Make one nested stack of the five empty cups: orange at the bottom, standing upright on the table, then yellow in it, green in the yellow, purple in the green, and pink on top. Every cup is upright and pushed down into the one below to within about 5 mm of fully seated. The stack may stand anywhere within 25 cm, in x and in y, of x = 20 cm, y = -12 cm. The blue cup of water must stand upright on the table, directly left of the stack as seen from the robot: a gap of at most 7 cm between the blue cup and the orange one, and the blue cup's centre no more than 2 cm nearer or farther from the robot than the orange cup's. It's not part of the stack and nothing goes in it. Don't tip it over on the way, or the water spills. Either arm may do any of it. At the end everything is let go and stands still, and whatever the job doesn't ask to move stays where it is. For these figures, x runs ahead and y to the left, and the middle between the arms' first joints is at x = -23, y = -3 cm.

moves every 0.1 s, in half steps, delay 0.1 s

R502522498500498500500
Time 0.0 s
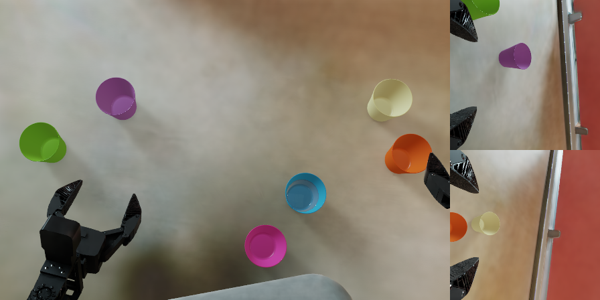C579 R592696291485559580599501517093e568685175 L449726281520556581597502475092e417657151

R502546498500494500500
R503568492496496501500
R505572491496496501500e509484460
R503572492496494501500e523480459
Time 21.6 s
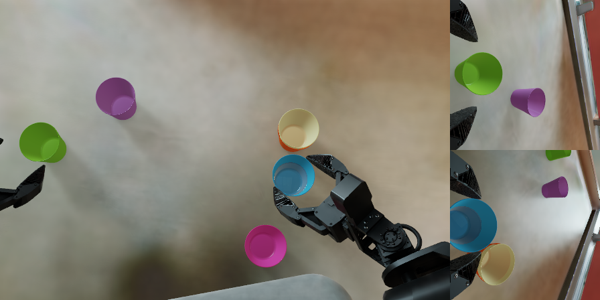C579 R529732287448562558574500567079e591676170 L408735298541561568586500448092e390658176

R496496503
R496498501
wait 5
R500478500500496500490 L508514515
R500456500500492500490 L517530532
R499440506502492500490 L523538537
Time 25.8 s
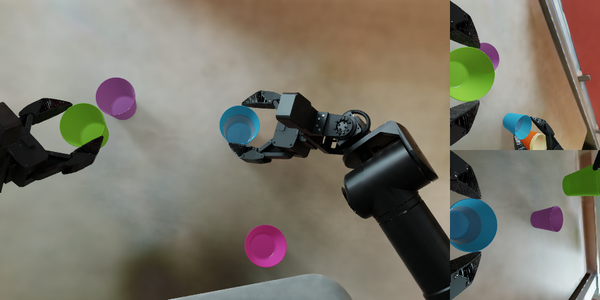C579 R504741310425562525531499595079e587680217 L442714306557562555570499429077e382657191

R500506500498502500514
R500504500500500500514
R502504500500500500512
R504506499500500500507
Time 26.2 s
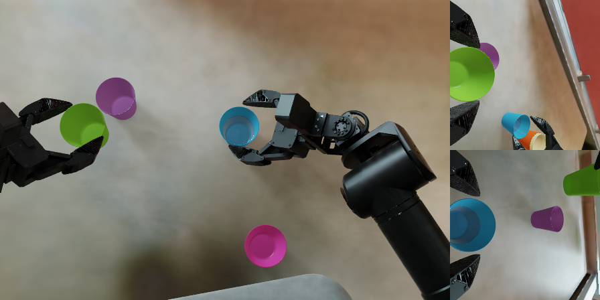C579 R504742310425561525531499595088e587680218 L442714306557562555570499428077e382657191

R504504499
R504504499
R504504499
R502502500
R502502500
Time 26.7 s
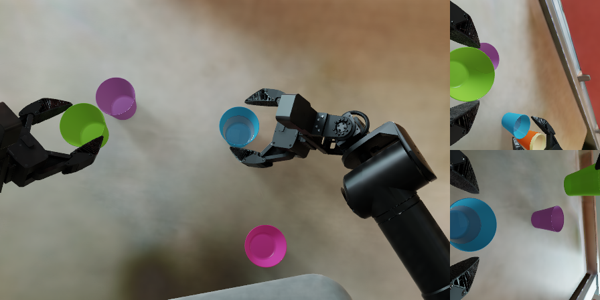C579 R504742310425561525531499595092e587680217 L442714306557562555570499428077e383657191

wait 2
R509474495 L526500500
R517450490 L551498501500504500490
R522448471500502500500 L573494500502508500490
R521464451 L573496502502508500490
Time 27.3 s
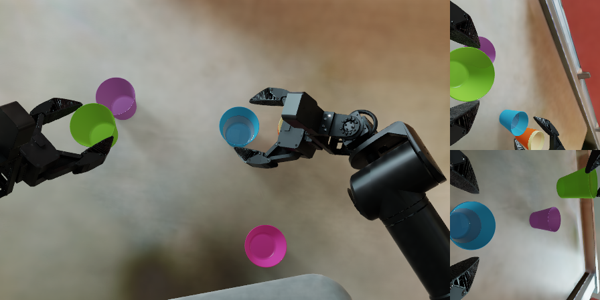C579 R506736308425562525532500595092e590679215 L448714306557562554569500428077e383658194

R519486435500502500500 L577496501500508498490
R519498433 L577496503500506498490
R518504429498502500500 L577494503502506500490
R519502431500504500500 L579494501500508500490
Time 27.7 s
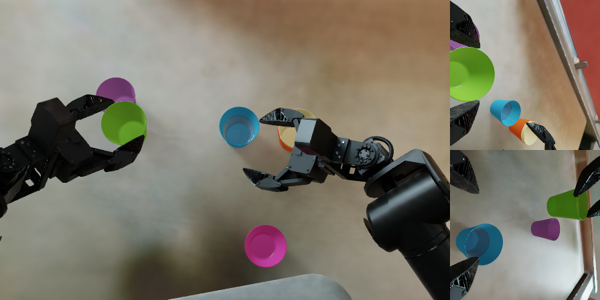C579 R510733297426562526533499594092e597678204 L462714307559562552566500425077e385663201

R519502431e521488431 L579494501500508498490
R516504427e519484431 L579492503502508498490
R519504431498502500500 L579496501502508498490
R519502433498504500500 L577494503502508500490
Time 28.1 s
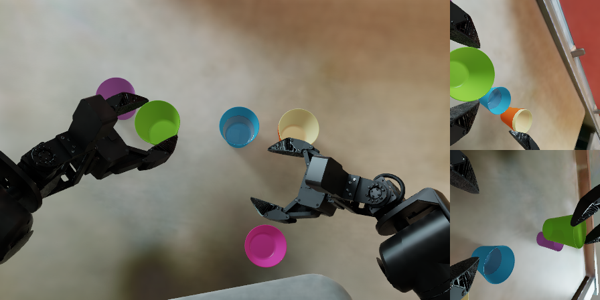C579 R514734283426562528535499594092e602674191 L477713307562562549562500422077e390668209

R519502431 L577496503500508500490
R516502429500502500500 L577494503500508500490
R519504431500504500500 L577496503500508500490
R516502429 L577496503502508498490
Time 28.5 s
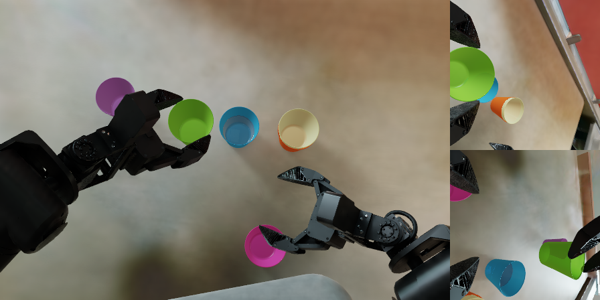C579 R518734271427561530537499593092e606668180 L491712307564562545558500419077e397674218

R516504437498502500500 L575496506502508498490
R513502448498502500500 L575498504500508500490
R510502458498504500500 L575496504500508500490
R509500464e502480467 L577496503500508500490
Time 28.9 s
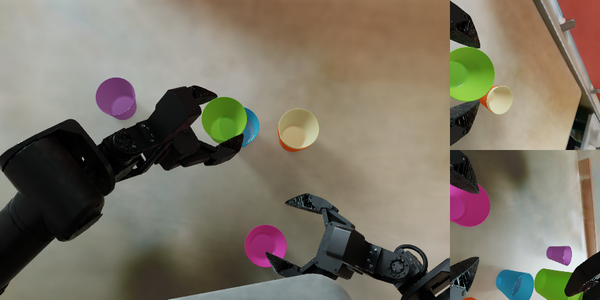C579 R521734259427561531539499592092e610661171 L506712308567562542554500416077e406678226

R506500471e498484472 L575498504500506500490
R505500479500502500500 L575496504500506500490
R503500481 L575498502500508500490
R503500481500504500500 L575496504502508500490
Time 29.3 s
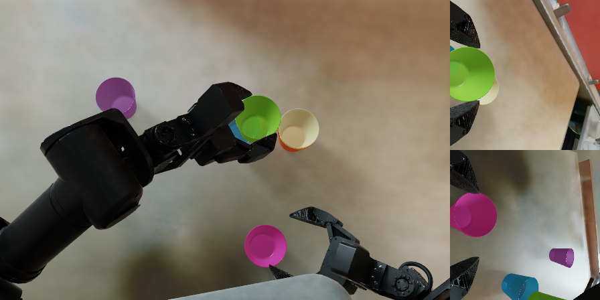C579 R522735254428561532540500592092e610657166 L521711308568562539550499413077e417681234

R505500481 L575504502502506500490
R505498479 L573512502500506500490
R505500481 L563532499500508500490
R503500481 L553546501500506500490
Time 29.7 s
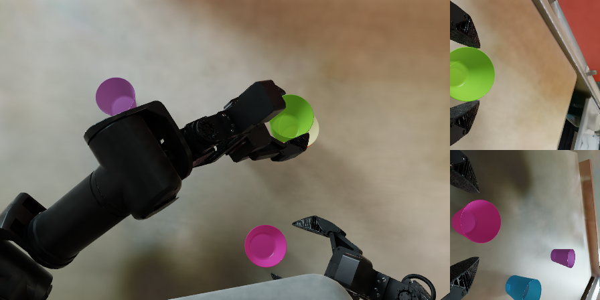C579 R523735251428561533542500591092e611654164 L535713309571561536546500411077e426682239

R502500488 L530560498498506502490
R501498496 L518556498498506502490
L502550502500506502490
L500542500
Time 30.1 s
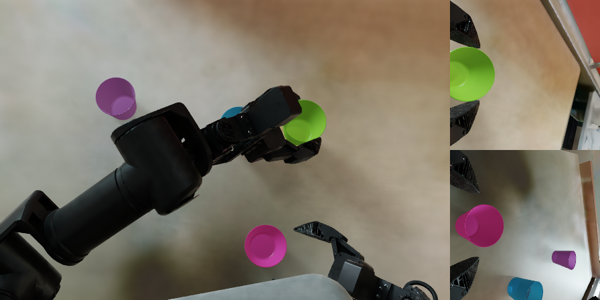C579 R524735249428562533542500591092e611653163 L541722309572561532542499409077e429682240

L498534500
L500528498e494496503
L500526498e492496503
L498524500
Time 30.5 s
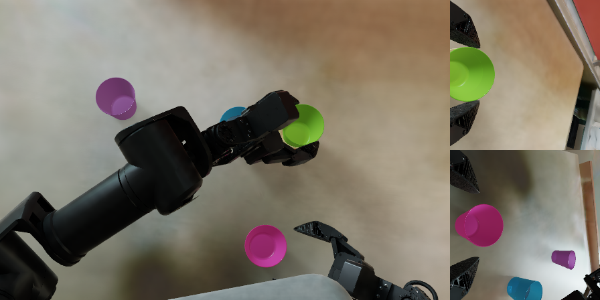C579 R524734249428562533542500591092e611653163 L541728308572561532541499409077e428682240

L500520502
L498520502
L498518498
L500516498
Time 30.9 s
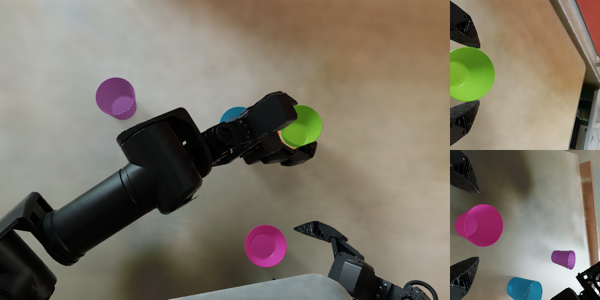C579 R524734249428561533542500591092e611653163 L541731309572561532541500409077e427682240

L500516498
L500516498
L502512498
L502510498500502500516
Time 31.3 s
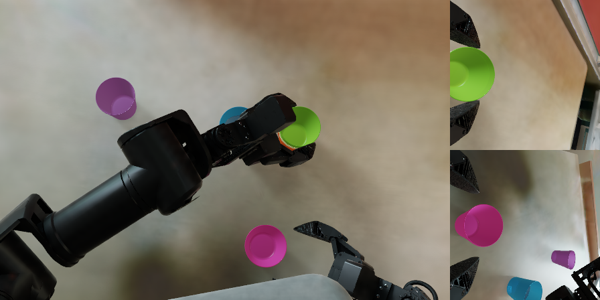C579 R524734249428561533542500591092e611653163 L540734309572561532541500409077e427682240

L502508498500502500516
L500506500500500502513
L498504500500500502506
hold
